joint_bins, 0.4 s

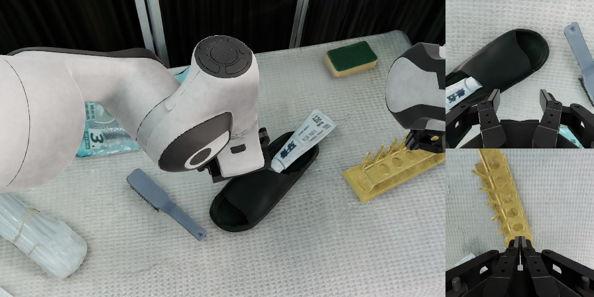R joints 22 -4 -42 -144 -5 140 30, 432 -410 173, 0 0 -100, -100 4 0, 2. L joints 10 28 -46 -123 34 143 71, 473 -92 112, 7 -5 -100, -9 99 -6, 55. Camera 100 -11 849, 48 -9 -87, -18 -98 0

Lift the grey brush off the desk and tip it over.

128 128 128 128 128 128 128 1 139 105 129 104 101 134 97 164
